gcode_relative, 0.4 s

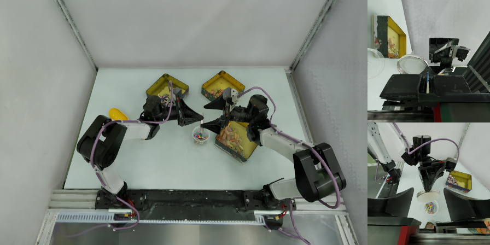R 278 -44 234, 16 99 -1, 99 -16 -2, 87. L 284 -22 216, 18 -98 -1, 2 -1 100, 1. Camera -179 13 951, 51 3 -86, 2 -100 -3

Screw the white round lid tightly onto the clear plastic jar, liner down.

T1 G91 G1 X0.7 Y0.1 Z0.7 A-0.1 B0.1 C-0.2 S87.5
T2 G91 G1 X-0.2 Y0.4 Z-0.1 A0.0 B0.0 C0.0 S0.0
